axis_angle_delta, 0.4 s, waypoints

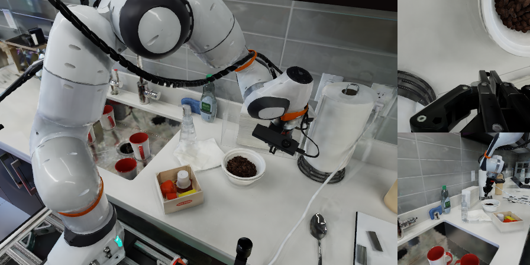R 536 -326 95, 21 9 -97, 7 99 11, 9. Camera -196 -444 733, 67 39 -63, 50 -86 0

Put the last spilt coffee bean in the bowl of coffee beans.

position: -7.1 0.7 1.6; rotation: -0.91 0.33 0.26 5.6; gripper: 0.0
